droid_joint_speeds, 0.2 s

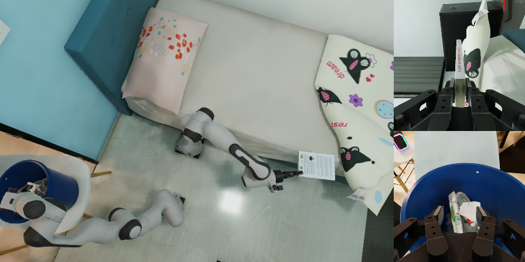R joints 50 -54 43 -50 101 77 -59, -649 -395 569, -70 -7 -71, -9 100 -1, 51. L joints -20 -8 4 -119 109 133 -71, 666 174 351, 89 45 -3, -3 0 -100, 14. Camera 151 -154 1742, -9 27 -96, 95 31 0

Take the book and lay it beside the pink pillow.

[0.00, 0.00, 0.00, 0.00, 0.00, 0.00, 0.00, 0.41, 0.00, -0.13, 0.02, -0.08, 0.17, 0.24, -0.08, 1.00]
